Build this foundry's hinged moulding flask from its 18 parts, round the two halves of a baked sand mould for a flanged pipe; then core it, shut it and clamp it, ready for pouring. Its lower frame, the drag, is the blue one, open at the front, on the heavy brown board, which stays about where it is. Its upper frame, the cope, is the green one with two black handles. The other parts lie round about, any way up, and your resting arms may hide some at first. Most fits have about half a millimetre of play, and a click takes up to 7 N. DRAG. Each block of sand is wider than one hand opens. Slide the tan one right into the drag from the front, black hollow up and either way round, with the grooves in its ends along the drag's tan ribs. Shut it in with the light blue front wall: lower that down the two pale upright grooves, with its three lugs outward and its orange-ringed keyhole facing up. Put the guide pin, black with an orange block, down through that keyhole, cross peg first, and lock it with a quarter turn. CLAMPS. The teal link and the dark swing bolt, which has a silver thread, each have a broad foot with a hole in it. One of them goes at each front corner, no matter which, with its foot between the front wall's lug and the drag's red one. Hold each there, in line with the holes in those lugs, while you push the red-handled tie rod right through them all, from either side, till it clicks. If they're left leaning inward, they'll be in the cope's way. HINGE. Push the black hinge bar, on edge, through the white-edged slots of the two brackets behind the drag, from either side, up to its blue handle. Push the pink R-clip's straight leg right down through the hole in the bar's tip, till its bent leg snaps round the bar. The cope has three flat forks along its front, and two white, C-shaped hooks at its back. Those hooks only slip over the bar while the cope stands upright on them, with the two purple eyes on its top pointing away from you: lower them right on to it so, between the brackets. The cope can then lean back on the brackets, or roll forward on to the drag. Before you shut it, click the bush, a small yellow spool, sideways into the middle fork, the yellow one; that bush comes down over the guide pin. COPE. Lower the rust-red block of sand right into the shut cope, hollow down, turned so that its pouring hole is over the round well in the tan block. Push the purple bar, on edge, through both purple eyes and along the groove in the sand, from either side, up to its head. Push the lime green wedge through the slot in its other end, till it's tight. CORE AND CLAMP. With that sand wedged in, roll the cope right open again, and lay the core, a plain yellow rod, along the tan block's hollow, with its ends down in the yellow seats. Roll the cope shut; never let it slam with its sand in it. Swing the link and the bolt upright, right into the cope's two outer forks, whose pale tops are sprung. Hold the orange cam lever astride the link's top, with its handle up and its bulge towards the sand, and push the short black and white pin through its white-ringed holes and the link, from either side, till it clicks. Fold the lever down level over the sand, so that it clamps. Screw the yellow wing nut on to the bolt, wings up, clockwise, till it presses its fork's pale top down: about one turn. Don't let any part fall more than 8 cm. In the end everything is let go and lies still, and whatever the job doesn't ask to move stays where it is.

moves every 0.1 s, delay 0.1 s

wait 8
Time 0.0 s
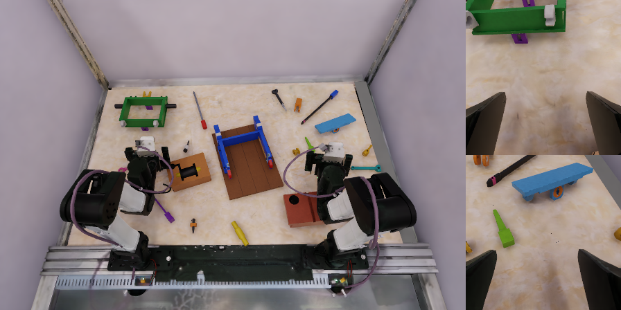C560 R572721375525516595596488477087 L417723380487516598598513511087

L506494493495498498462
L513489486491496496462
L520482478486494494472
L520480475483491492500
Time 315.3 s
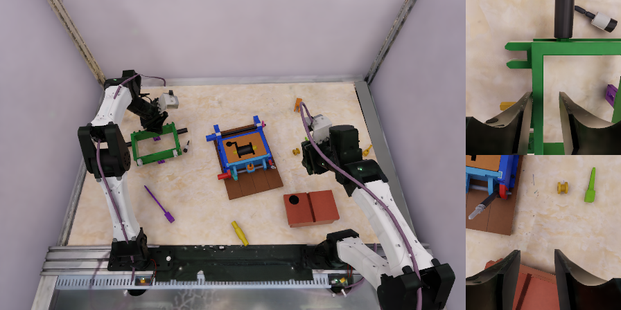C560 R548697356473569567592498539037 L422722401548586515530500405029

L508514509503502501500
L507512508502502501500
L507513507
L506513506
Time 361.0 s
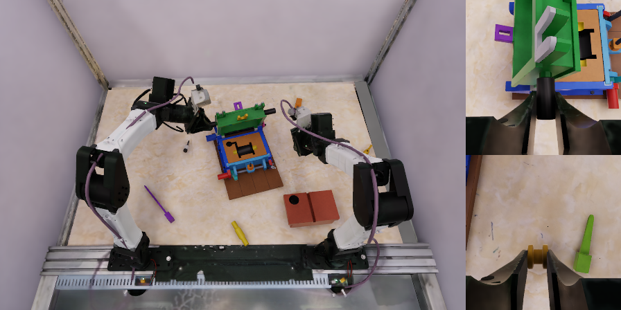C560 R547728387474572564590495542020 L472699388585547525527504404019

L500506503510500502500
L498506506507500502500
L498508505506500502500
L498509504504500502500
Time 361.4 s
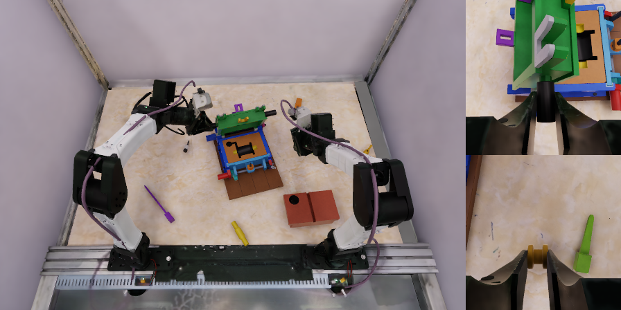C560 R547728387474572564590495542020 L473698387585546527526509404019

L498509503504500502500
L498508503503499502500
L498506501
L499503501
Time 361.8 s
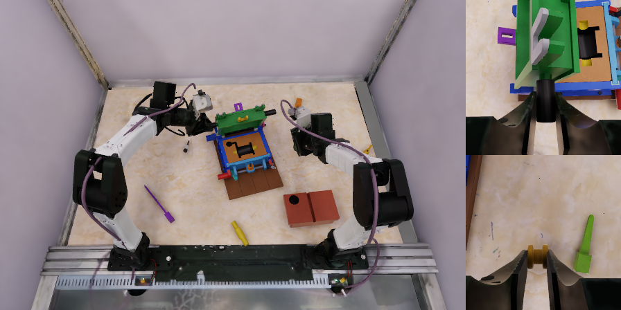C560 R547728387474572564590495542020 L472700388584546529526512404019

hold
hold
hold
hold
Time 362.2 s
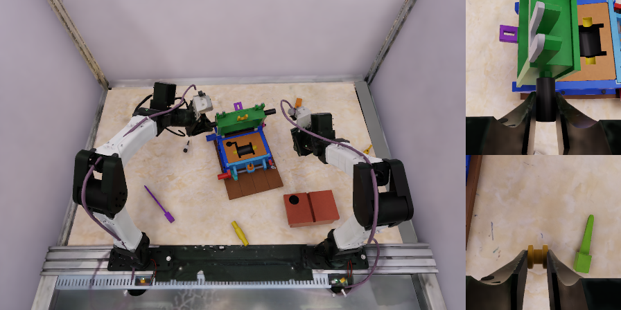C560 R547728387474572564590495542020 L472700389583546530527513405019

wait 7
R489483499501493498490
R479466498503485495490
R470455497504478493490
R465450492504474492490
R465454487503473491490
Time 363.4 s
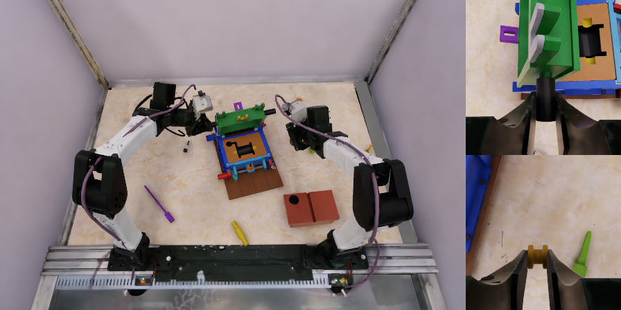C560 R541719390469570564585490552020 L472700389583546530527513405019

R466461483502472490490
R467466481501472490490
R468468480500471490490
R468468481500471490490
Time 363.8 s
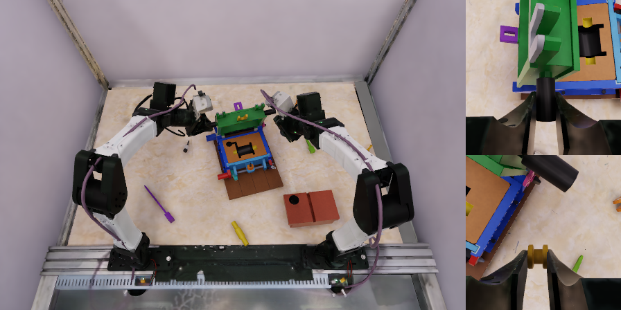C560 R531706390460569560569479569020 L472700389583546530527513405019

R468469481500471490490
R467475481499471489490
R468482480498471488490
R469484479497471488490
